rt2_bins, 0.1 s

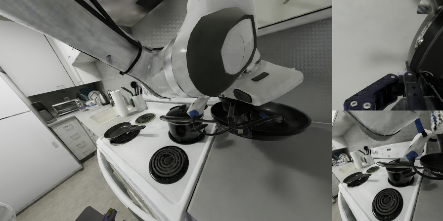R 446 -383 172, 19 -30 -93, 92 -27 28, 4. Camera 160 -277 401, 81 42 -41, 36 -91 -21

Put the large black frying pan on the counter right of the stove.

0 132 124 119 127 128 121 254
